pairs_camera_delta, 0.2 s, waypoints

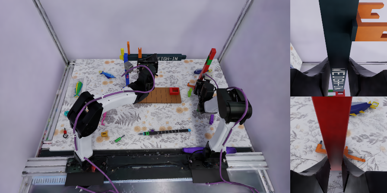R 341 -74 1065, 11 -67 73, 99 12 -4, 20. L 44 -198 849, -3 -82 57, 2 -57 -82, 28. Camera 899, 2 -57 -82

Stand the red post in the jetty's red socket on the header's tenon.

R: position x=-37 y=-12 z=-22 rotation rx=+3.7 ry=-1.2 rz=-0.9 grip=-20 | L: position x=+2 y=+1 z=+0 rotation rx=+0.0 ry=+0.3 rz=+1.0 grip=-28
